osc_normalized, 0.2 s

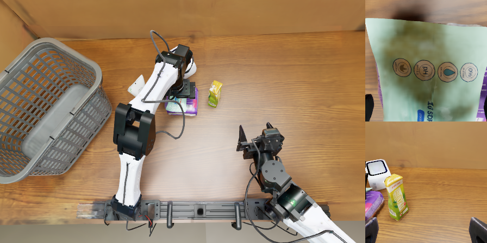R 247 -169 197, 98 9 -17, 9 -100 0, 84. L 422 84 70, 3 1 -100, -3 -100 -1, 97. Camera 28 35 899, 33 3 -94, -1 -100 -4

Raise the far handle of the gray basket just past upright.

[0.000, 0.000, 0.000, 0.000, 0.000, 0.000, -0.69, 0.003, 0.006, 0.148, 0.002, 0.004, -0.001, -0.95]
